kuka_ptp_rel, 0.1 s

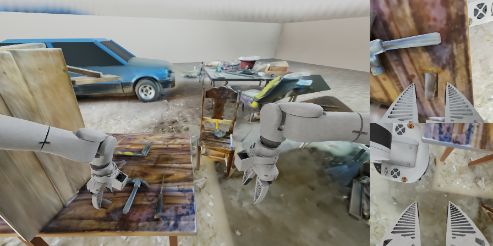R joints 37 -70 -97 -132 1 -52 78, 420 -236 146, 0 0 -100, 98 18 1, 71. L joints -57 60 141 -115 -4 42 -55, 454 381 44, 7 25 -97, -97 23 -1, 71. Base. Camera 48 25 667, 87 0 -50, 0 -100 0

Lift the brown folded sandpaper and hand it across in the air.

L: PTP_REL {A1 0.12, A2 0.15, A3 0.00, A4 0.00, A5 0.00, A6 0.06, A7 0.03}
L: GRIP(72.9)
